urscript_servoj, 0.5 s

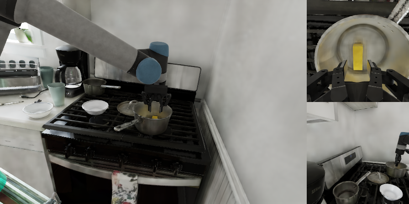R joints -242 -62 88 -122 -83 116, 458 -526 143, 15 -4 -99, -3 100 -5, 40. Camera -242 -554 498, 91 5 -42, 11 -99 11
servoj([-4.2307, -1.0760, 1.5339, -2.1360, -1.4557, 2.0276])
rq_move(136)

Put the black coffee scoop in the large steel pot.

servoj([-4.2304, -1.0978, 1.5039, -2.0865, -1.4545, 2.0277])
rq_move(137)
